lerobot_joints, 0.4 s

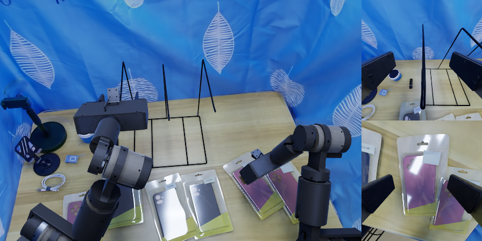R joints -60 98 92 -102 -3 122 -28, 443 -239 68, 18 10 -98, 47 -88 0, 86. L joints 26 111 114 81 -159 95 -28, 565 164 295, 87 6 -49, 7 -100 0, 86. Camera 78 4 867, 58 -1 -81, -1 -100 0
{"right_j1.pos": -60.1, "right_j2.pos": 97.9, "right_j3.pos": 92.0, "right_j4.pos": -102.2, "right_j5.pos": -3.1, "right_j6.pos": 121.7, "right_j7.pos": -28.2, "right_grip.pos": 100, "left_j1.pos": 26.2, "left_j2.pos": 111.5, "left_j3.pos": 114.0, "left_j4.pos": 80.8, "left_j5.pos": -158.6, "left_j6.pos": 94.6, "left_j7.pos": -27.6, "left_grip.pos": 100}

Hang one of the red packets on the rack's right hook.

{"right_j1.pos": -61.2, "right_j2.pos": 97.6, "right_j3.pos": 91.7, "right_j4.pos": -102.1, "right_j5.pos": -2.4, "right_j6.pos": 119.9, "right_j7.pos": -27.9, "right_grip.pos": 100, "left_j1.pos": 26.2, "left_j2.pos": 111.5, "left_j3.pos": 114.0, "left_j4.pos": 80.8, "left_j5.pos": -158.6, "left_j6.pos": 94.6, "left_j7.pos": -27.6, "left_grip.pos": 100}
